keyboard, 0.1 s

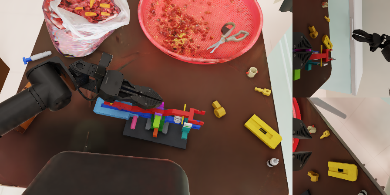R 477 639 328, -34 87 37, -74 0 -68, 28. L 33 666 322, 94 27 -22, -22 0 -97, 5. Camera 819, 0 89 45, 100 0 0

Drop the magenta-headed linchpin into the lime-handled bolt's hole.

R> z41 L> a1 r1 w1 z15
